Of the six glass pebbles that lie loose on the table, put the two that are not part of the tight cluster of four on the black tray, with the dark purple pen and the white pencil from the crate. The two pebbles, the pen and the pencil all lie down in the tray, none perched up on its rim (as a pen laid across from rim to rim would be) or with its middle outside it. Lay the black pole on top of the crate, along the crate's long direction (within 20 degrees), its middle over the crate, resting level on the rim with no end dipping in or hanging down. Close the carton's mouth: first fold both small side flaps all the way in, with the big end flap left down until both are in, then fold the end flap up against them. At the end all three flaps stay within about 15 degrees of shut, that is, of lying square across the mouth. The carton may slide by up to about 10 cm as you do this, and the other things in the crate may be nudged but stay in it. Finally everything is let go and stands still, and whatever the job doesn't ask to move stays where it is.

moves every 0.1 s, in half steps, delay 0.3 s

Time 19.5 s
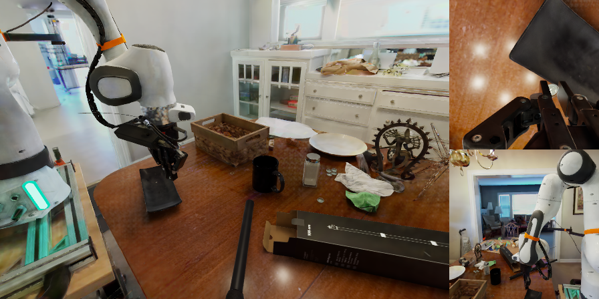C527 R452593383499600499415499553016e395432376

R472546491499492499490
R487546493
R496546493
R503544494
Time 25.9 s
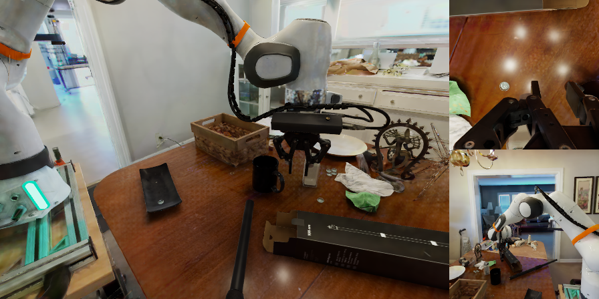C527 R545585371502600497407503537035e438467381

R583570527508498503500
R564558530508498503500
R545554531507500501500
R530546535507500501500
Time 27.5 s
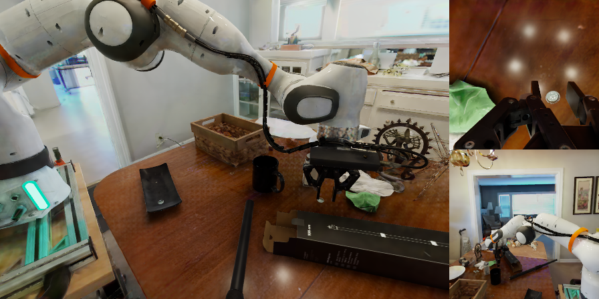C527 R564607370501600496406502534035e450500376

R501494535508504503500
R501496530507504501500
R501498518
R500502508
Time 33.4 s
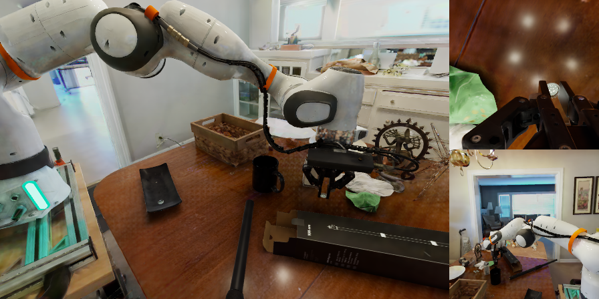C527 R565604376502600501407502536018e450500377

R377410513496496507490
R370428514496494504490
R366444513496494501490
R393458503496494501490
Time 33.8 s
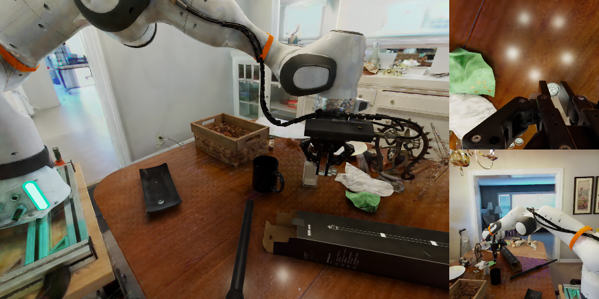C527 R559588379500600502407499537018e445483380

R393466500496494501490
R394470501496494499490
R388474504496494499490
R408472501496494499490
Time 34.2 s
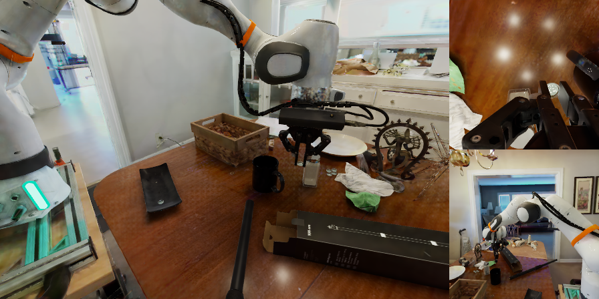C527 R545585383499600502407498537018e438468384

R407470503497494497490
R405468504497494497490
R395470506497494497490
R415470503497494497490
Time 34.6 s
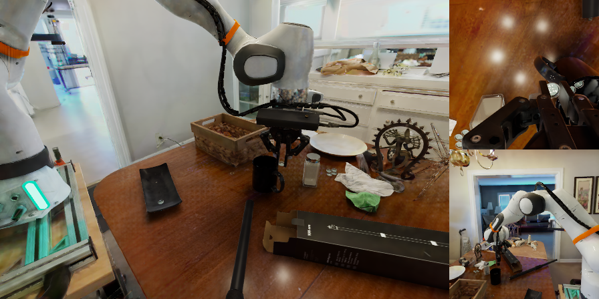C527 R533586386498600502407498537018e432459385

R412470506497496497490
R408470507
R398472508
R417472504
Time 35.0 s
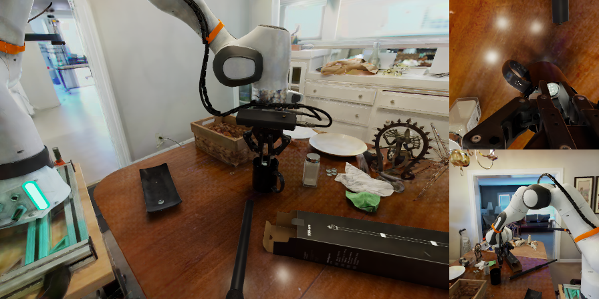C527 R521586388498600501406498535018e425452386

R414472507
R411472507
R402472510
R421472506
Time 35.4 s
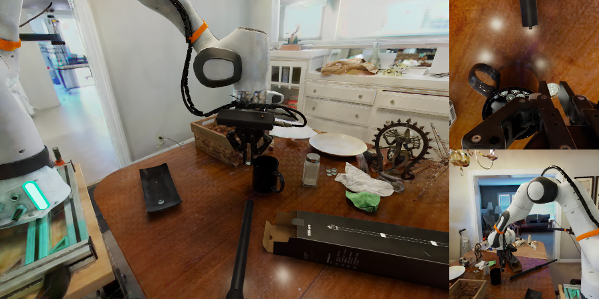C527 R509587391498600501406498535018e419447386

R418472508499496496490
R414472510
R405474513
R422474510
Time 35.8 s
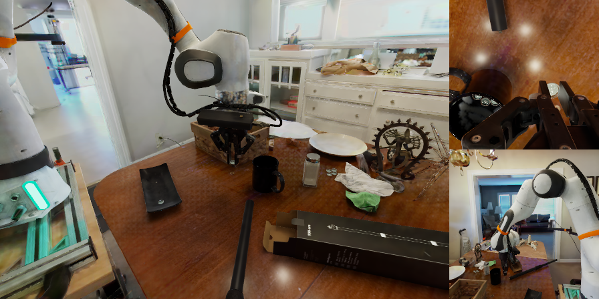C527 R498587394498600500406498534018e413442386

R419474510
R415474511
R407476514
R425476510
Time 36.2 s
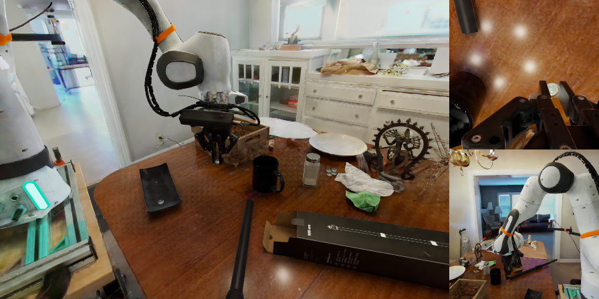C527 R486587396498600500406498534018e407439384

R422476513
R418476514
R407478517
R426478514
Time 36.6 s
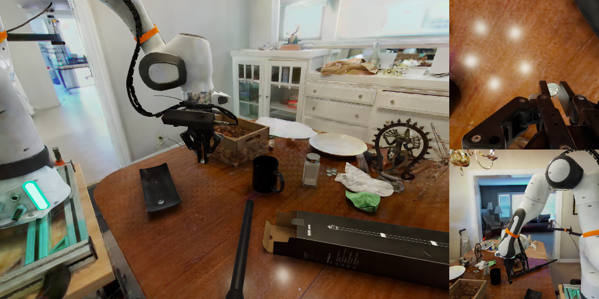C527 R475588399498600499406498534018e402435383

R422478515
R419478518
R408480521
R426480520
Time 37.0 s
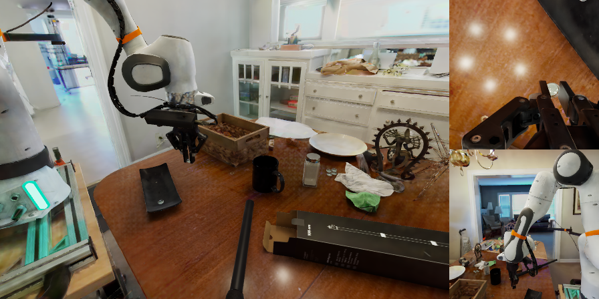C527 R463588401498600499406498534018e396433381

R424488523504496496490
R422494521504496496490
R412502523
R429500520
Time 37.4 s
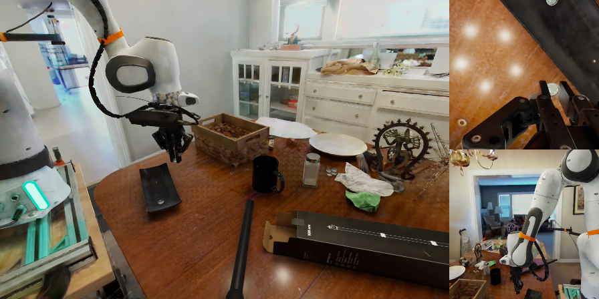C527 R452588403498600499406498533018e392431379

R436516518
R445532518
R445544518
R456542513
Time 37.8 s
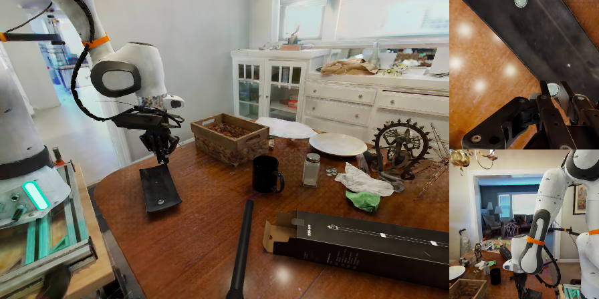C527 R441591406498600499405499532018e390431380

R473548507499494499490
R490548501499494499490
R501546499499494499490
R510542499
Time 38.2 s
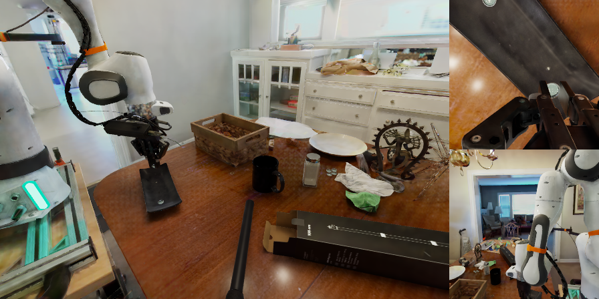C527 R432597409499600500406499534018e392433385

R516536501
R516530504
R514524506
R513520504
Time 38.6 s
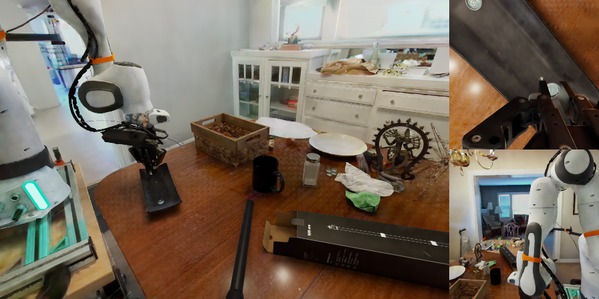C527 R430604408499600499406499534018e399436391

R513520504
R513518504
R514514503
R514508503503494497490
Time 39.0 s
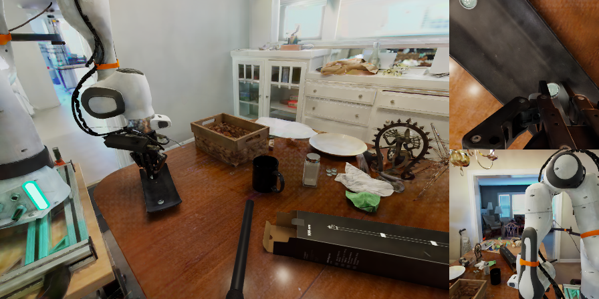C527 R430607408498600499406499534018e405440393

R514502503503494497490
R516498501503494497490
R516496501
R516496501501494499490
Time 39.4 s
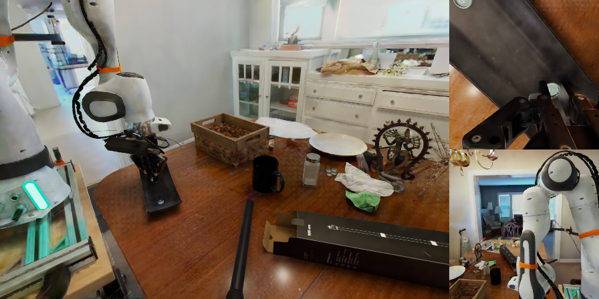C527 R430609408498600499406499534018e408441393

R513496501
R508496503
R503498500
hold
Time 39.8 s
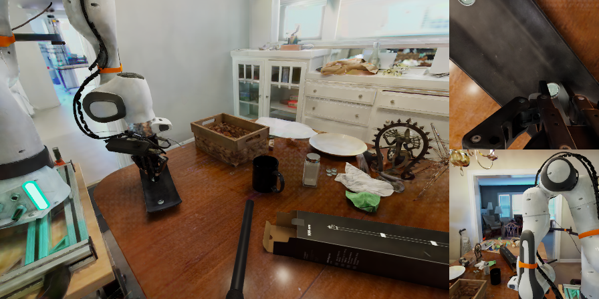C527 R431609409499600500405499532018e409442392

hold
hold
hold
hold
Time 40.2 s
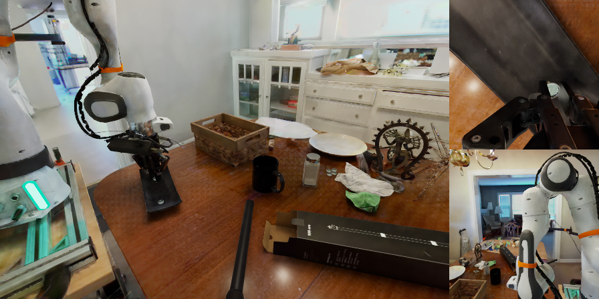C527 R432609409500600500405500532018e409442392

hold
hold
hold
hold
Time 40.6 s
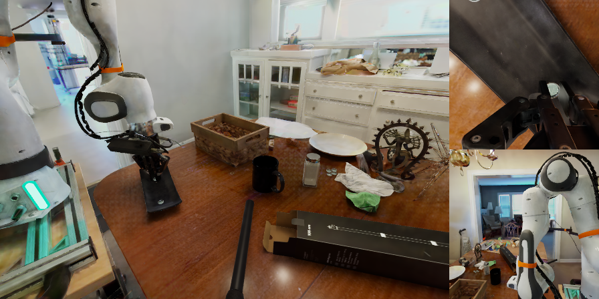C527 R432609408499600500405500532018e409442392

hold
hold
hold
R506450503501500499514
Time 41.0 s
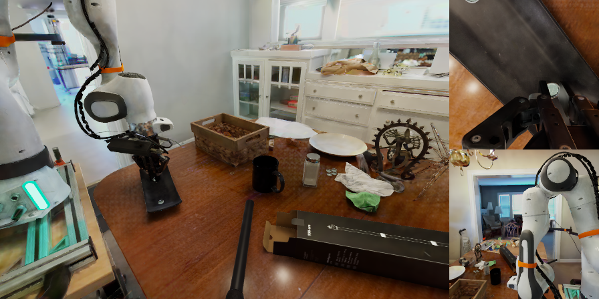C527 R432609408499600500405499532018e408441392

R511404506500500500514
R531366520500494497514
R542342537501492496506e343416363
R548356545500490497500e381436373
R555378544499490496500e418458398
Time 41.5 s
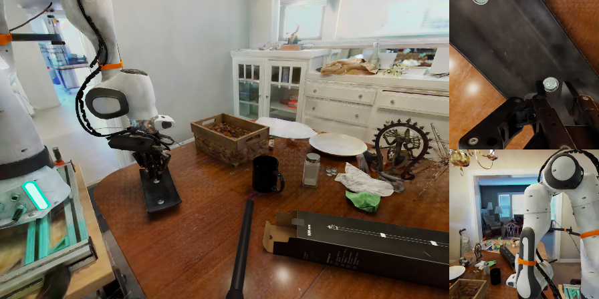C527 R435604408499600499405499530032e401437389

R566406544499490496500
R549448533499494496500
R555478533494492497500
R565496534493488499500
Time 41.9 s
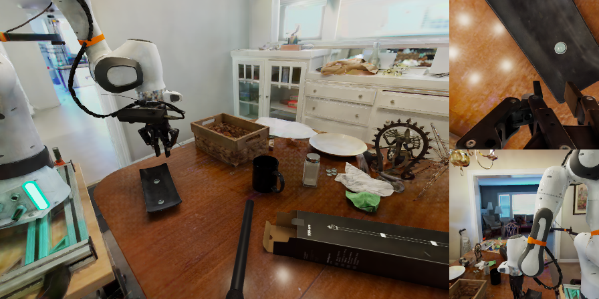C527 R444585416500600499402500522032e387430378

R581502541492484497500
R571508531493486499500
R576512534493486499500
R578514538493486499500
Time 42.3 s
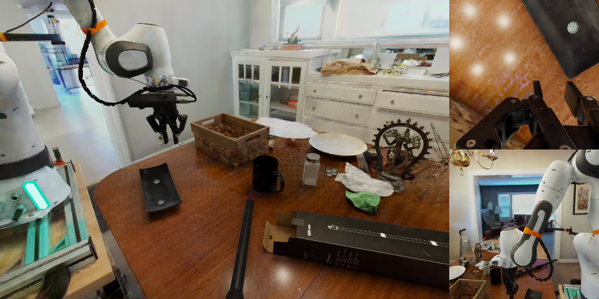C527 R451579421501600499401501517032e386429376

R588512545493484499500
R572516538493486499500
R575516541493486499500
R578518544493484499500
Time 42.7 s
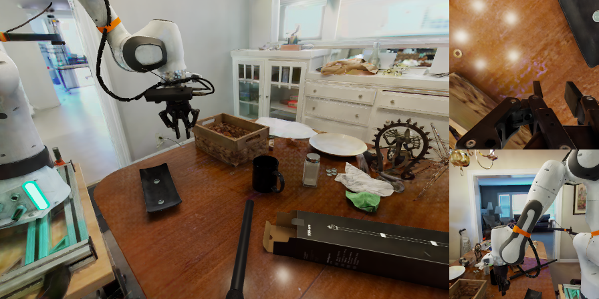C527 R461577427503600498401503510032e390431382

R586516552493482499500
R571518543494486500500
R575520544494486500500
R579520543494486500500
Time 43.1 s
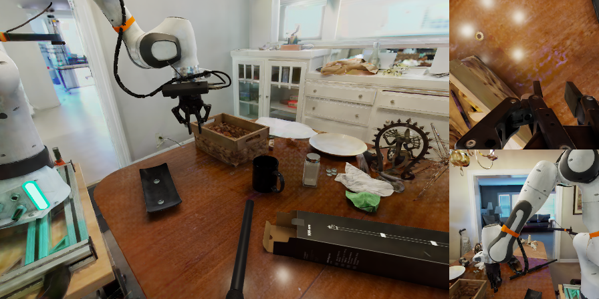C527 R471576432505600497400505502032e394434388

R589518547494484500500
R575520538494488500500
R578524541494486500500
R581526544494484500500
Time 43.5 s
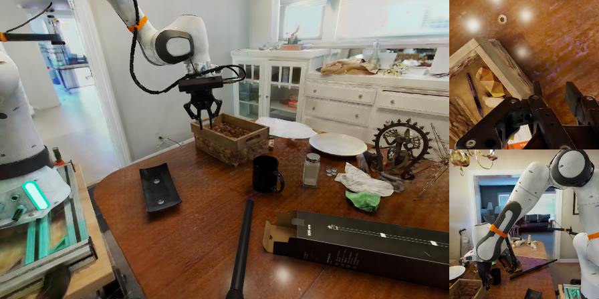C527 R481574439506600495400506494032e398437393

R589526550494484500500
R575528541496488501500
R576544540496488501500
R581558541496486501500
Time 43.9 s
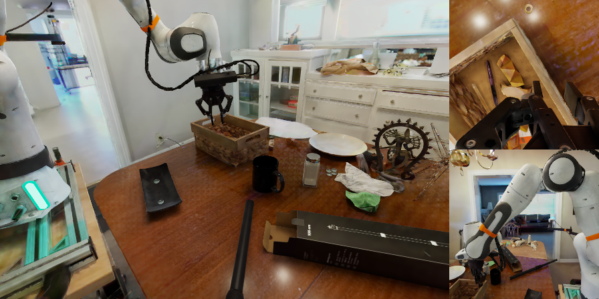C527 R491573444507600494401507486032e403441398

R589566544494484500500
R572562535496488501500
R562582528497492500500
R555598524499492501500
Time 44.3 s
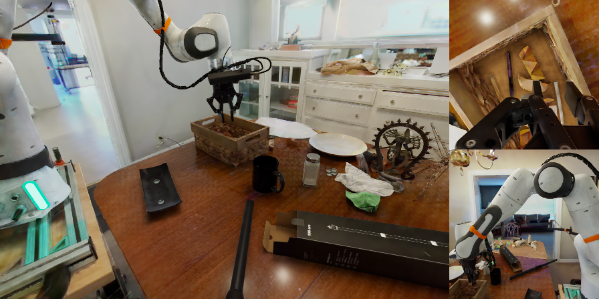C527 R501574450509599493402507479032e408447403

R552610518499494501500
R547598516
R540596511
R533588510
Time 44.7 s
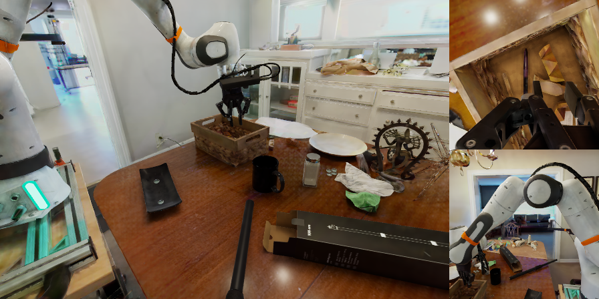C527 R507582453509599491403506475032e414454408

R527582510
R523576509
R520568509
R518562507
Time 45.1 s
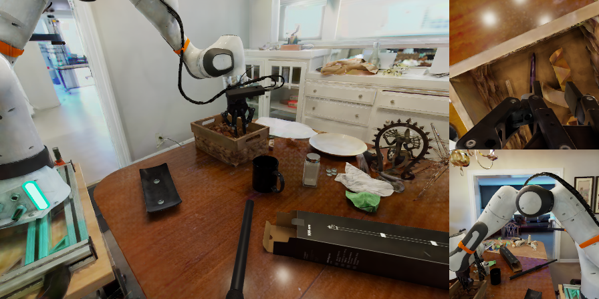C527 R510591453508599490404505474032e419461411

R517558506
R517556506
R517556506
R514556506
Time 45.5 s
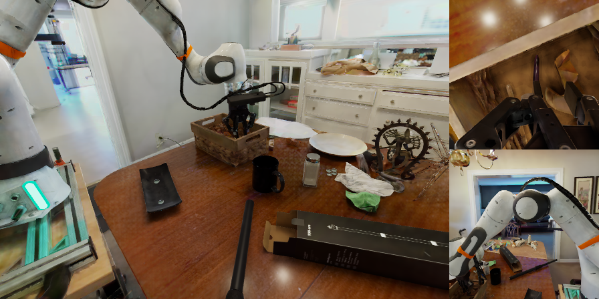C527 R511596453508599489404505474032e421464412

R514552506
R513546507
R511540506
R511538506
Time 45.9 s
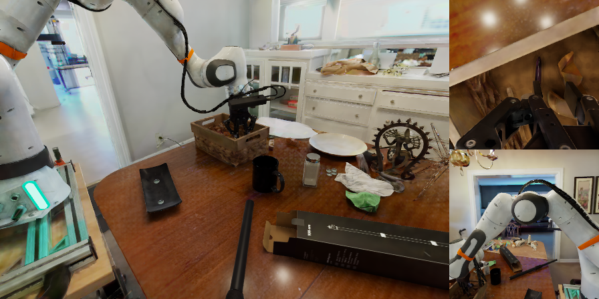C527 R512598453508599489404505474032e422466413

R511536506
R510534504
R507524501
R504512501
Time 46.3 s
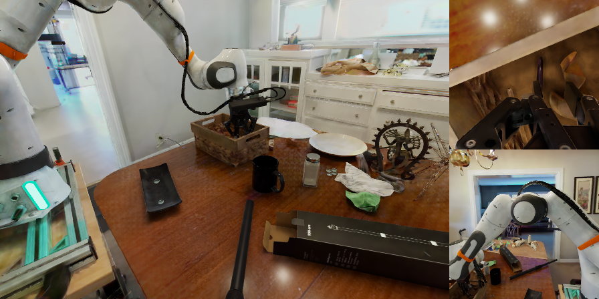C527 R513600453509599491404506474032e423467413

hold
R499494504
R497492503
R496494499
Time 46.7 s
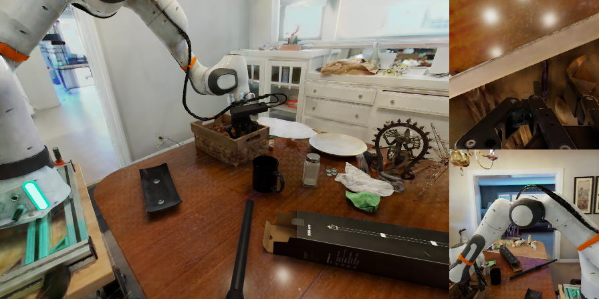C527 R514604453509599491404506474032e425470413

R494496497
R496496496
R496496496
R496496496
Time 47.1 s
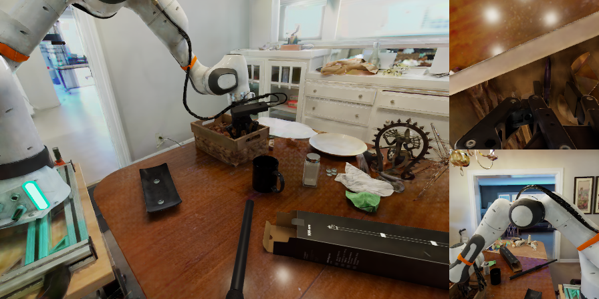C527 R514604454509599492404507474032e425470413

R494496497
R494496497
R496496496
R496496496
R494496497
R493498496
R494498494
R496498496
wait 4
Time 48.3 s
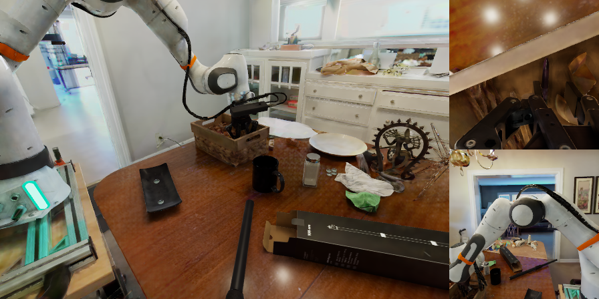C527 R513603454509599492404507474032e424469413

hold
R504506499500498500492
R506512497500498500492
R507514499500498500494
R508518497
R510524499
R513526499
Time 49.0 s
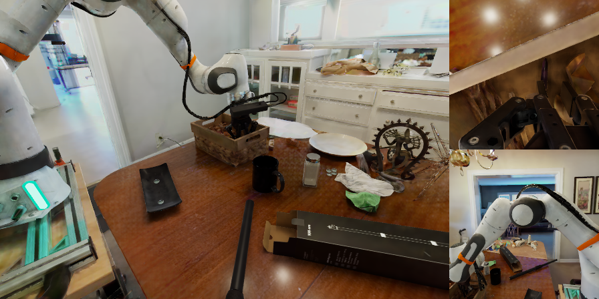C527 R513603453509599492404506473023e424469413

R514530500
R514532500
R517532503
R518532504
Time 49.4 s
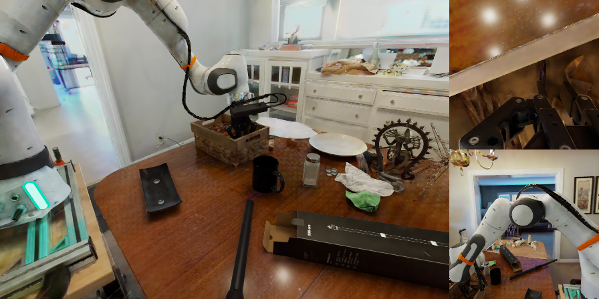C527 R513604453508599491404505473023e424469413

R521534507
R521536507
R523538506
R523540506
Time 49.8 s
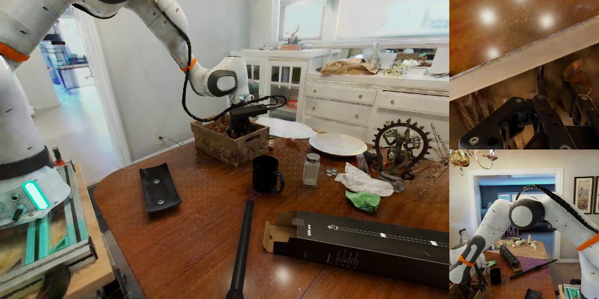C527 R512606452508599490404505473023e425470413

R521542504
R521542507
R525534511504500496500
R527526516504500496500
R527520516506500494500
